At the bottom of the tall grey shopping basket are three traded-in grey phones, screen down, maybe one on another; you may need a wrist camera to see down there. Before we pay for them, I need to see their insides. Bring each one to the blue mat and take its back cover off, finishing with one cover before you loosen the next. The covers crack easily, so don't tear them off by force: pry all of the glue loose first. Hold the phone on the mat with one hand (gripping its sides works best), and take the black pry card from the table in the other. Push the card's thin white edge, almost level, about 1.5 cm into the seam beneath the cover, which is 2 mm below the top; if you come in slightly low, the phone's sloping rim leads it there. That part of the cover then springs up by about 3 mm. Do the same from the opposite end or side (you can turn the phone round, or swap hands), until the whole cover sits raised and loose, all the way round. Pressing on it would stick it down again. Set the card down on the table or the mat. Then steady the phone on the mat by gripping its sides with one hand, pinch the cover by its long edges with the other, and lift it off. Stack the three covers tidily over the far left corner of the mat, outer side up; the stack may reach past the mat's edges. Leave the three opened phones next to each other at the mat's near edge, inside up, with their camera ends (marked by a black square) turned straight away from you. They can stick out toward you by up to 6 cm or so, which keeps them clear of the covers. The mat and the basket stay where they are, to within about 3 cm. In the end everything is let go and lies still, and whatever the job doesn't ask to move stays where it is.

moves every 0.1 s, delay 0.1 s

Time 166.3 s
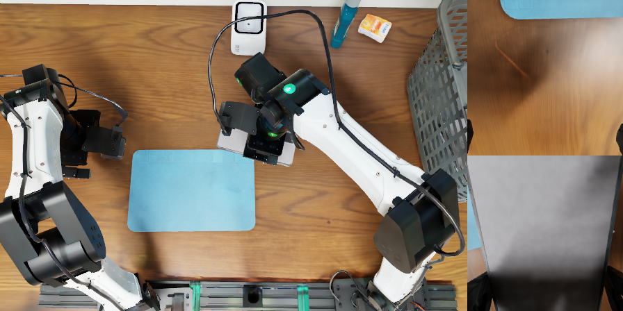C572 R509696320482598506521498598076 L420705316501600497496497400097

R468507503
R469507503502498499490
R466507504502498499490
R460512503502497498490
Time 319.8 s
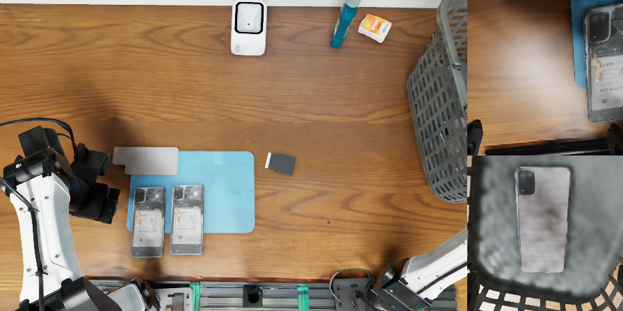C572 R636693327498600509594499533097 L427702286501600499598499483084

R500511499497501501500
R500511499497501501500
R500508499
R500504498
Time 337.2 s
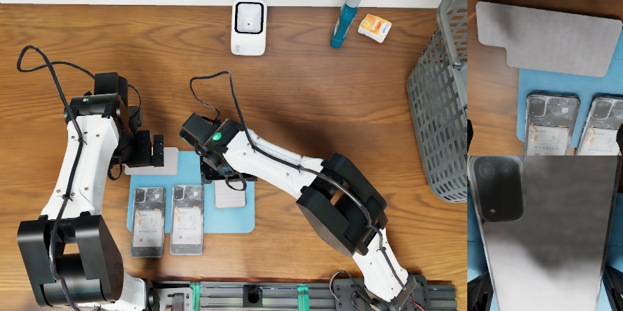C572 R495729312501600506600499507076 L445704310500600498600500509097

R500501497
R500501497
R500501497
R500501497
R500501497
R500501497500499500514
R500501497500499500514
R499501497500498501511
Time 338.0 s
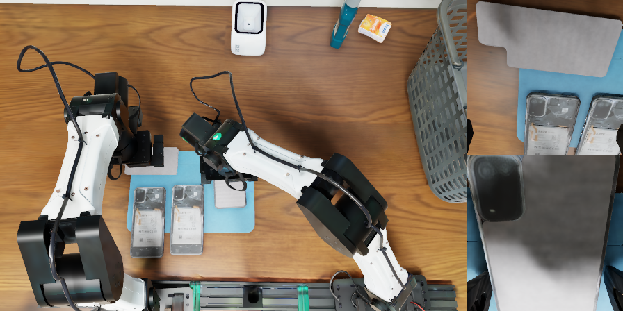C572 R495729312501600506600499507077 L445704310500600498600500509097

R497501497
R495487499502498504500
R492473501505498507500
R492461503508496510500
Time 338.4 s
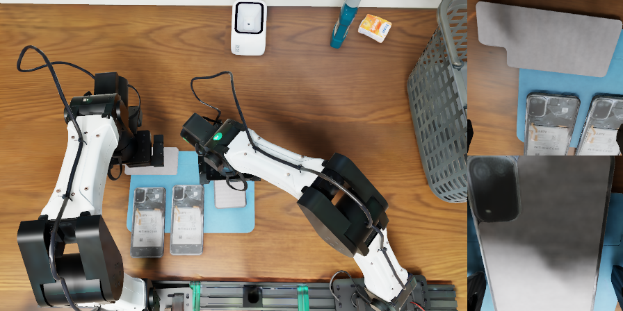C572 R496729312501600506600498506088 L445704310500600498600500509097

R492449506511494512500
R499449508516488512500
R507456510519482511500
R519468508519478507500
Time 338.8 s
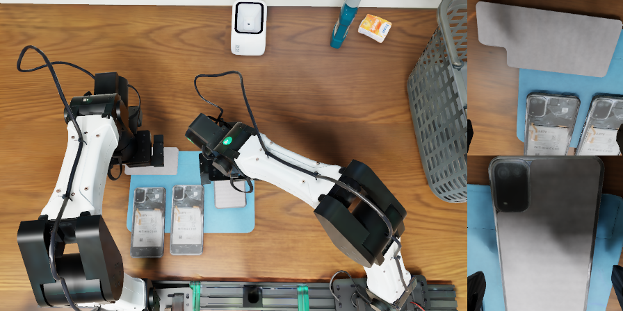C572 R496723312492599513599506512088 L445704310500600498600500509097

R524475509519476504500
R526477511520477504484 L515501501
R525476512520477505484 L529502501
R517475510517481504491 L528502501
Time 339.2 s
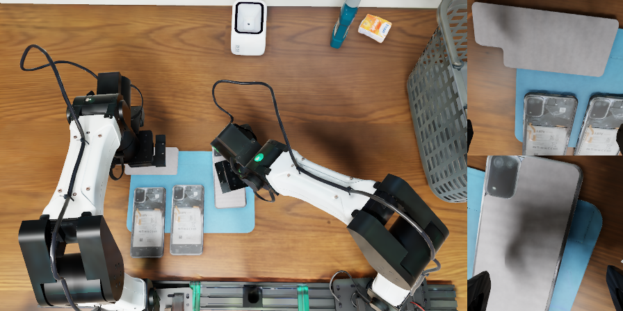C572 R503723312482595525594509533077 L448704311500600498600500507097

R514475509515483503500 L530503501500497500500
R511476509514483505500 L533504501500495500500
R513477509514483506500 L541504502500496500500
R507476507512486506500 L528503501500495500500
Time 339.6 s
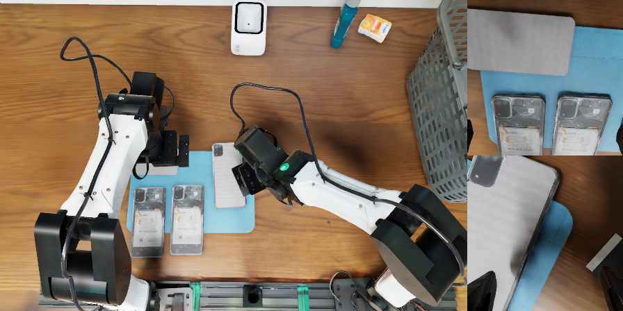C572 R510722313476592532588506548072 L460705311500600498600500504097

R505477505511485507500 L527502503500494500500
R505477506512484508500 L531501504500494500500
R509478506513483509500 L540502504500495500500
R505477505511486507500 L529502502500495500500
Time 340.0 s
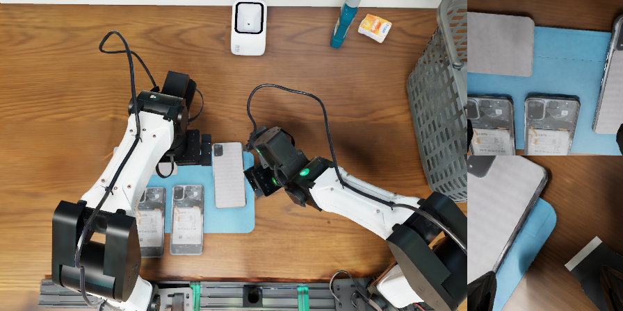C572 R515722314469588535581506558072 L471706312500600498600501504097

R504478504511485507500 L528502502500495500500
R504477506512484509500 L532502503500495500500
R508478505513483510500 L540502503500496500500
R503478504511486508500 L528502501500495500500
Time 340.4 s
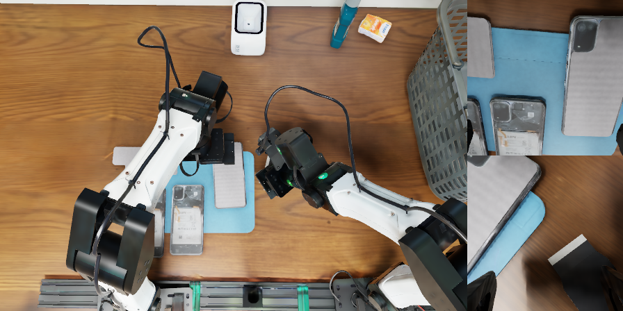C572 R519723315460584537574506567072 L482707314499600499600501504097

R505478503512482509500 L526502501500495500500
R509478505514479512500 L529502502500495500500
R507478504513482510500 L524502501500496500500
R506478502513479511500 L512502499499496500500
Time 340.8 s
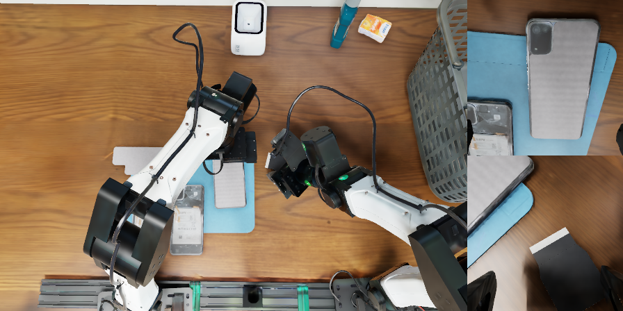C572 R524723316452580537567507574072 L492707315500600500600500505097

R508477503515476514500 L501500499499495500500
R505477504514480512500 L499499500499496500500
R502479500513479512500 L499500500499497500500
R502482499512479512500
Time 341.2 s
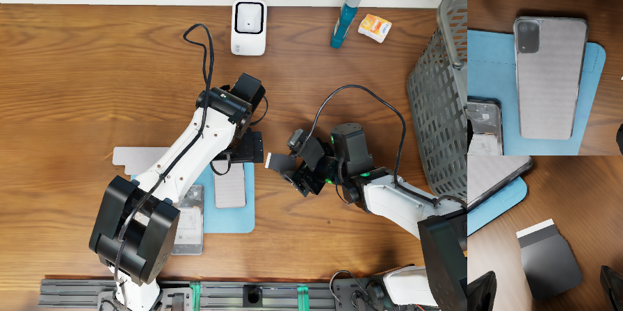C572 R530722316439572534554507584072 L495708315500600500600500507097

R506484500512481512500
R501484500511484509500
R499483500510485508500
R500484501509486508500
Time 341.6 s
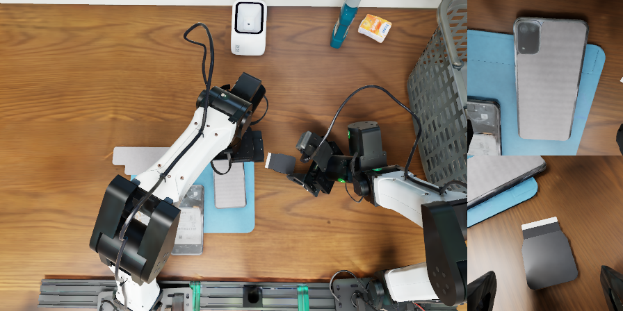C572 R533722316429565528542507590072 L495708315500600500600500508097

R502483505510488509500
R502479510512488509500
R502478511512488509500
R502478511513489508500
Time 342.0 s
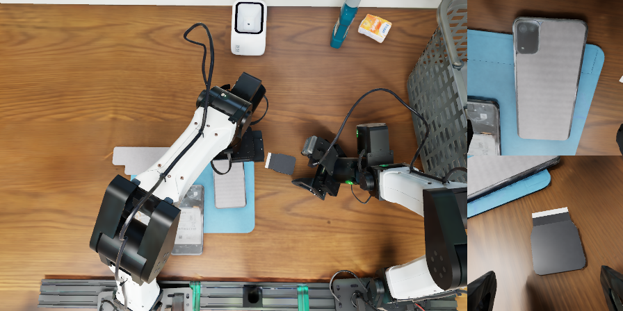C572 R536723314424562522535510593072 L495708315500600500600500509097

R499478511513491507500
R497478510512493505500
R496480511510495504500
R497481511509496504500
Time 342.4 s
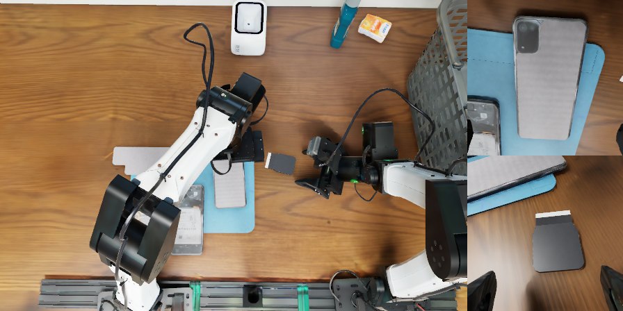C572 R537722314420557518528508596072 L495708315500600499600500509097

R498481511508497504500
R498481511508498503500
R498484509506498503500
R499488506505499502500
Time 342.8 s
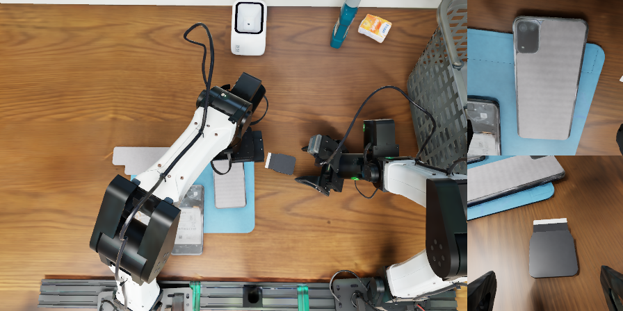C572 R536721315419555519526506596072 L495708315500600499600500509097

R499490505504500501500
R500494503
R500497502
hold
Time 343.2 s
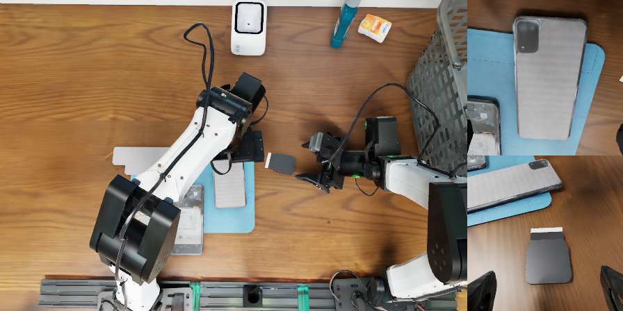C572 R536718316418553520525502597072 L495708315500600499600500509097

hold
hold
hold
hold
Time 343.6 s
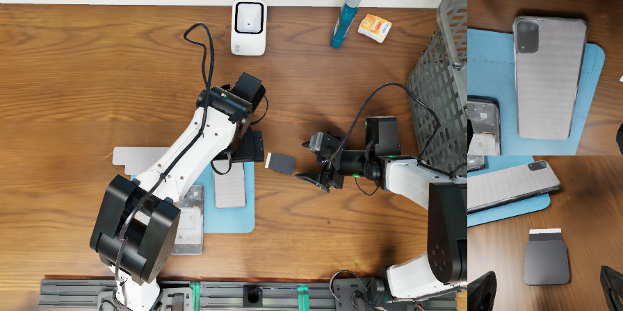C572 R536717317418553520525502597072 L495708315500600499600500509097

R490506500 L500513494
R481512501499499500500 L500526489500501500500
R483520497496500499500 L498537483
R490529491491501498500 L497536479497501502500
R497529490490502497500 L499527483
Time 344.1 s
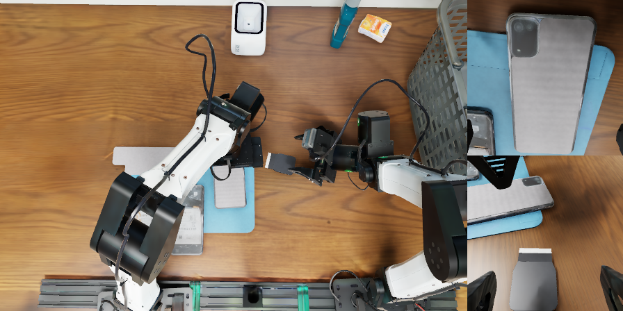C572 R531716320416549523523495597072 L495715313500600500600500508097

R499530490491502497500 L499523487
R500531490493501497500 L498523490
R501528489493501497500 L497519490
R501528488493501497500 L497518491
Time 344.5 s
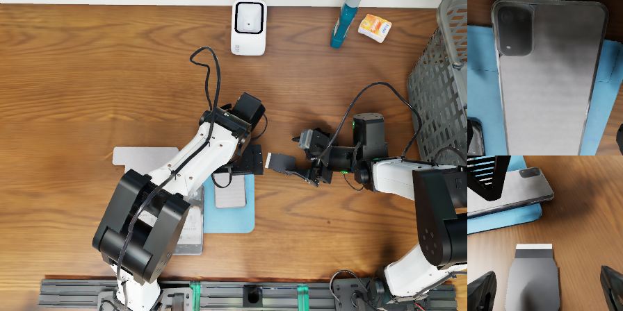C572 R531721320417550523524497597072 L496721312500600500600500507097

R500526490494500498500 L498517492
R500528489493500497500 L498518492
R500524488493500497500 L497515491
R500518489494500498500 L497514491
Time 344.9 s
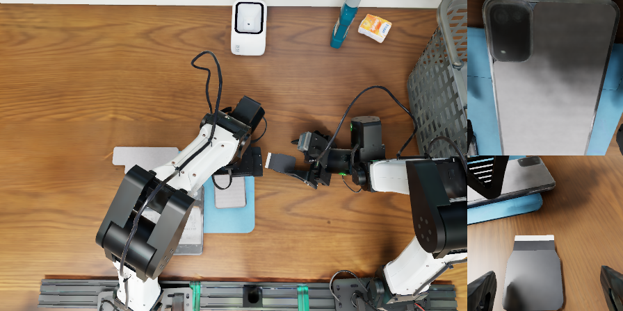C572 R531724320417551522525498597072 L496724312500600500600500507097

R500516490495500498500 L498515492
R500516489494500498500 L498516492
R500516489494500498500 L497517491
R500516489494500498500 L497514491
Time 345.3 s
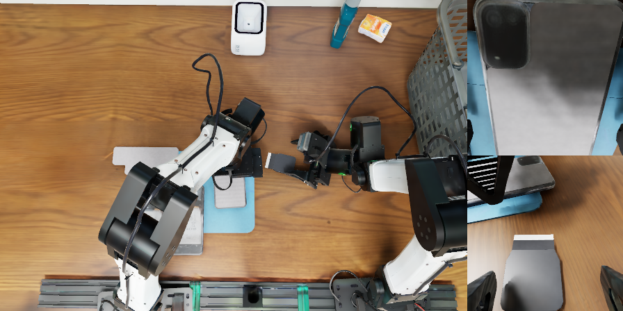C572 R531725320417551522525498597072 L496727312500600500600500507097

R500513490495500498500 L497511491
R500508494497501498500 L497508491
R501504498 L497508491
R501502500 L498508491
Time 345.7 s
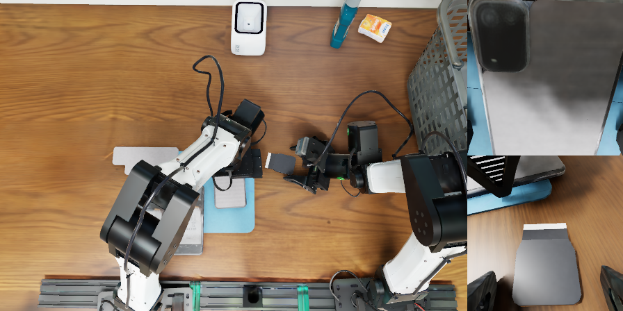C572 R531728318417553520524501597072 L496728312500600500600500507097

R501502500 L498505493
R501502500 L499503496
R501502500 L499503496
R501502500 L499503496
R501502500 L499503496
R501502500 L499503496
L499503496
R500501499500500500461 L499502496500501500465
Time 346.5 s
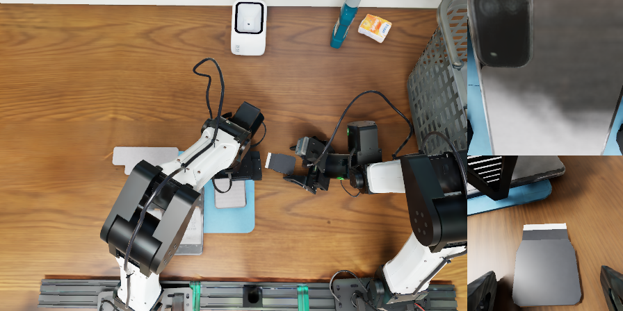C572 R531728318417553520525502597072 L495729311500600499600500508097

R500501499500500500461 L499501496500501500465
R500501498499500500482 L497500495499500501482
R500501498499500500487 L497500496499500501488
R500500498499500500487 L497500496499500501488
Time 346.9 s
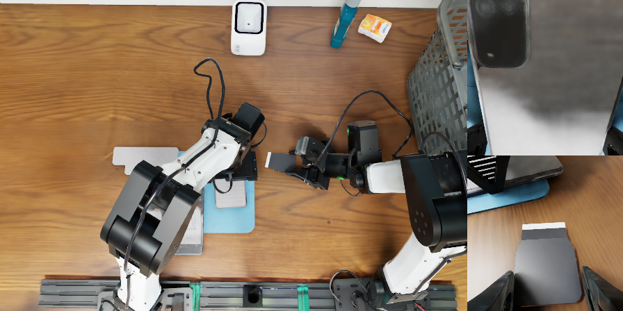C572 R531728318418553521525501597046 L496729311500600500600500507075

R500500498499500500487 L497500496499500501488
R500493501502500500490 L500490500503500499490
R499486504505500501490 L502479505507500497490
R498484502505501499490 L499470516509504496490
R497482500505502498490 L496461529512508494490
R497482502505501498490 L498463531512508494490
R496484501504502498490 L496463536512514495490
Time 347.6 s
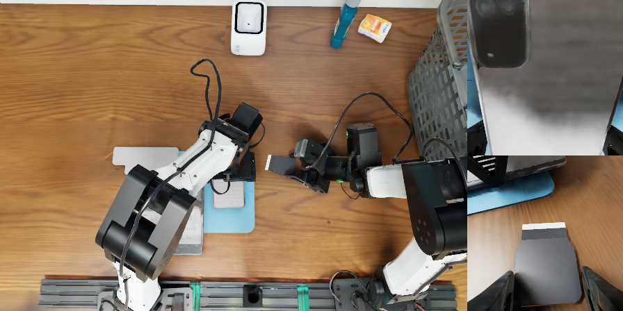C572 R531728316420556522527501596046 L494727311501600501600499505075

R495485499504503497490 L496464538512521497490
R494486495503503496490 L498467533512538499490
R495488495502504496490 L500473526511552501490
R496488500502503498490 L502477518510563503490
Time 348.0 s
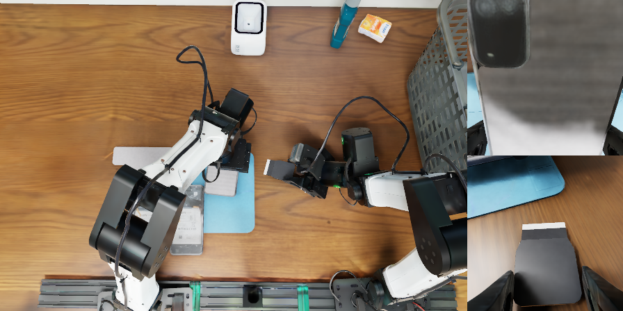C572 R529727313424560523529501596046 L492723317504600506599497483075

R498489504503502499490 L502478517510568504490
R499490506504501501490 L502478518511571504490
R499490506504500501490 L503478518511572504490
R499490506504500501490 L503478517511572504490
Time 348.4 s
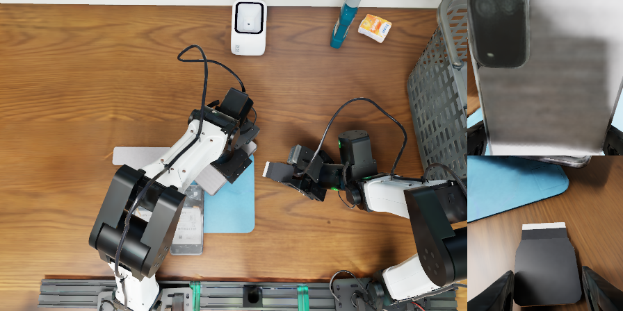C572 R529727312425562523532502595046 L492723317504600505569501428075

R499490506505500501490 L502478517511572504490
R499490505504500501490 L502484516508560504490
R498491504504499502490 L501490514506548503490
R497492503503499502490 L500498513503531502490
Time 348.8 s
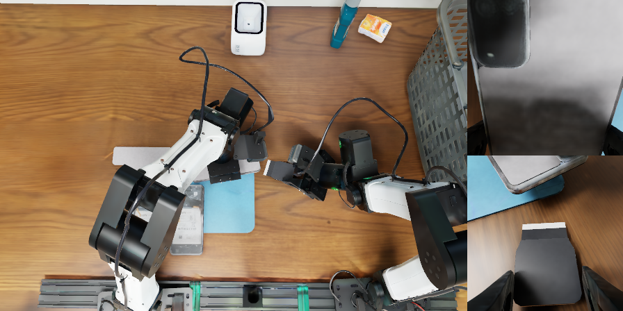C572 R529726313426563526533500594046 L492723317503600505512504401075

R497495502 L500504511500518502490
R498495502 L499506510499509502490
R498496501 L500503512501505501490
R498497501 L501498513502503500490
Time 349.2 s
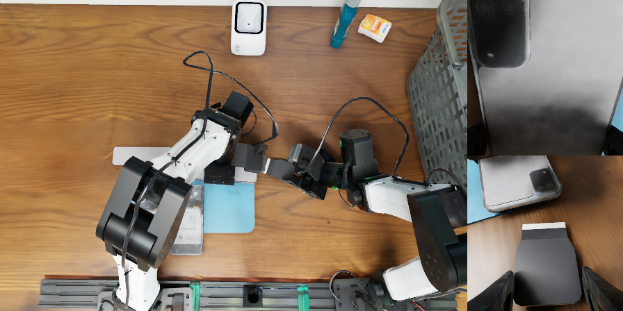C572 R529725313426562526533499594046 L492728316501600499494500400075

R498497501 L501497513502502500490
R498498500 L501498513
R499498501 L500500511501501500490
R499499501 L499502509
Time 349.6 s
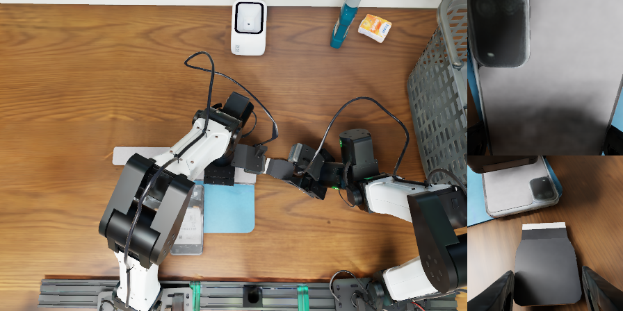C572 R529725313425561526532499595046 L491729316500600498493498400075

L499504508500501500490
L498504507
L498504507
L498504507
L498504507
L498504507
L498504507
L498504507
L498504507
R498500498 L499504505
R497500496500498500490 L499504504
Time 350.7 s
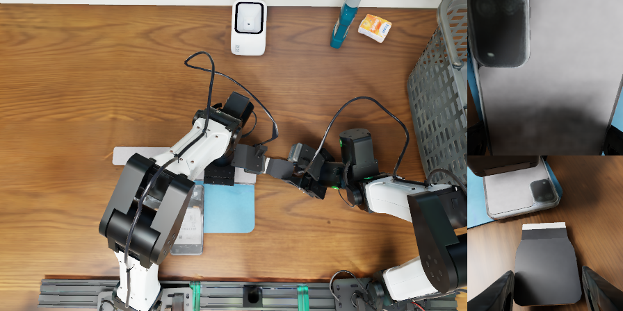C572 R529724313425561526532499595046 L491729316500600498493498400075

R495501493 L499504503
R495501491 L500504501
R495502489499498499490 L500504501
R496502488498498499490 L499504502
